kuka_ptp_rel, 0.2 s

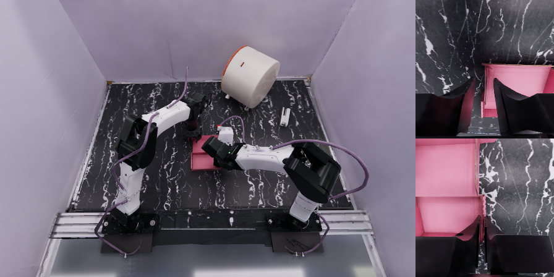R joints 54 101 55 -18 27 48, 259 -38 29, 61 6 -79, 3 -100 -5, 6. L joints -32 125 97 -54 -9 -34, 358 88 34, 21 4 -98, 5 -100 -3, 33. Camera -127 16 856, 51 0 -86, -1 -100 0

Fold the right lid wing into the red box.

R: GRIP(2.4)
L: PTP_REL {A1 0.70, A2 2.11, A3 2.57, A4 -0.16, A5 0.38, A6 0.65}
L: GRIP(33.2)
